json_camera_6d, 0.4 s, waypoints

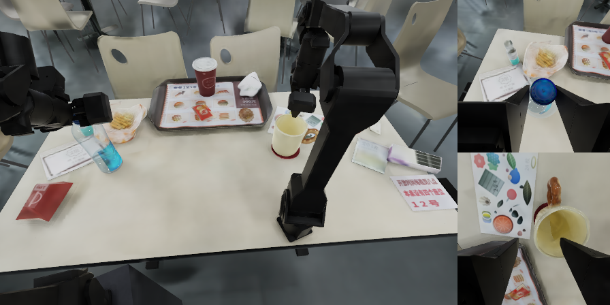R 188 -129 630, -1 62 78, -22 76 -61, 55. L -351 -79 520, -16 -3 99, 97 -18 15, 29. Camera 547, 0 -63 -78
{"right": {"position": [0.188, -0.129, 0.630], "rotation": [0.976, 0.173, -0.130, -0.216, 0.763, -0.610], "gripper": 0.055}, "left": {"position": [-0.351, -0.079, 0.520], "rotation": [-0.172, -0.983, -0.060, 0.973, -0.180, 0.148], "gripper": 0.029}}

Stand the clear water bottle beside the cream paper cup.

{"right": {"position": [0.188, -0.129, 0.630], "rotation": [0.976, 0.173, -0.130, -0.217, 0.764, -0.608], "gripper": 0.056}, "left": {"position": [-0.350, -0.097, 0.500], "rotation": [-0.171, -0.983, -0.065, 0.973, -0.179, 0.146], "gripper": 0.014}}
